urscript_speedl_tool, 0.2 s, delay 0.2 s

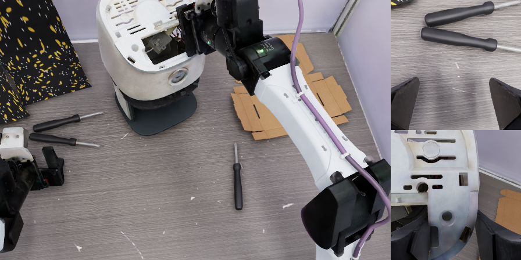R 38 575 548, -42 42 81, 87 -8 49, 47. L -312 826 351, 2 43 90, 99 -11 3, 90. Camera 866, 6 88 47, 100 -7 0

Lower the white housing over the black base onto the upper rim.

speedl(in_tool([-0.004, -0.002, 0.004, -0.01, 0.00, -0.01]), a=5) # right
rq_move(236) # right
speedl(in_tool([0.000, 0.000, 0.000, 0.00, 0.00, 0.00]), a=5) # left
rq_move(0) # left
